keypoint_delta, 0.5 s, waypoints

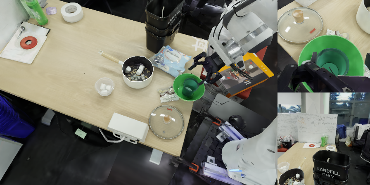R 260 712 438, -69 67 -27, -37 -1 93, 85. Camera 846, 0 89 45, 100 0 0

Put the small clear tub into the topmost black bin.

R406480479474486517491479492
